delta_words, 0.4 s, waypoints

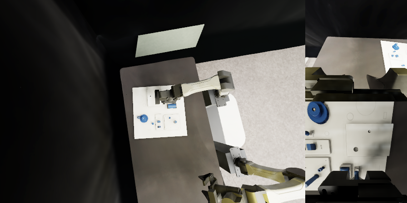R 125 1004 175, -17 99 -1, -6 0 100, 11. L 258 835 -322, -73 67 -13, -19 -2 98, 73. Camera 1058, -1 99 16, 100 1 0

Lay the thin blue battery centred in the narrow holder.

R right 1 down 14 away 1 tipaway 1 cw 1 tipright 2 close 11 L down 1 tipaway 0
